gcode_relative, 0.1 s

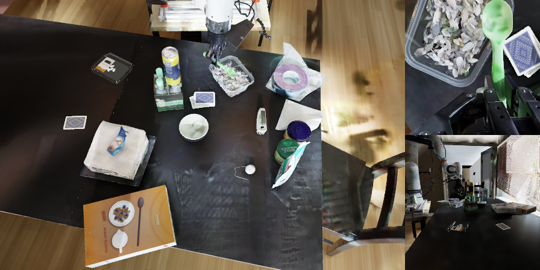R 450 13 167, 0 -2 -100, 86 -51 1, 17. Camera 1186 -33 950, -46 0 -89, -1 100 0

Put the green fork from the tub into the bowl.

G91 G1 X13.0 Y-4.1 Z-1.9 A-1.4 B0.9 C0.0 S0.3
